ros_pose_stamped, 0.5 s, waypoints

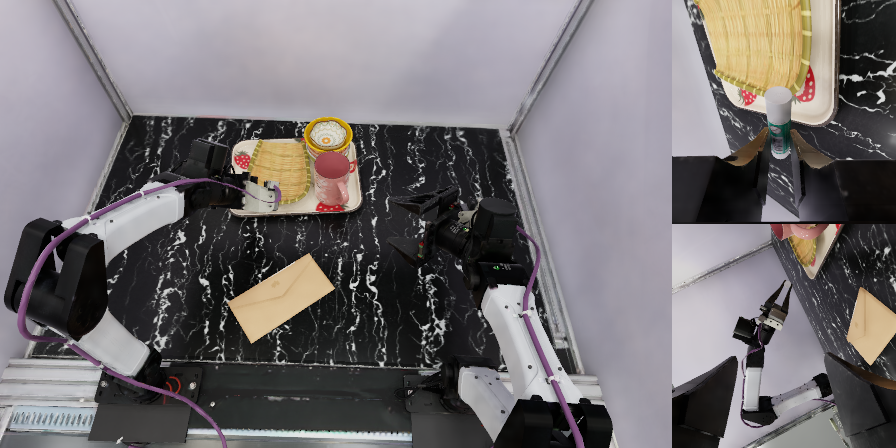R 279 -171 217, 67 66 -34, -41 -6 -91, 87. L 418 175 109, 56 -35 -75, -79 5 -61, 19. Camera -128 -50 870, 52 -1 -86, 3 -100 2
right_pose: {position: {x: 0.2795, y: -0.1709, z: 0.2167}, orientation: {x: -0.711, y: 0.405, z: -0.154, w: 0.553}}
right_gripper: {position: 0.0868}
left_pose: {position: {x: 0.4175, y: 0.1754, z: 0.1091}, orientation: {x: -0.602, y: 0.717, z: -0.334, w: 0.108}}
left_gripper: {position: 0.0187}

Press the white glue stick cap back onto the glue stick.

right_pose: {position: {x: 0.2737, y: -0.1700, z: 0.2115}, orientation: {x: -0.717, y: 0.395, z: -0.147, w: 0.555}}
left_pose: {position: {x: 0.3400, y: 0.3219, z: 0.0558}, orientation: {x: -0.730, y: 0.683, z: -0.031, w: 0.021}}
left_gripper: {position: 0.0000}
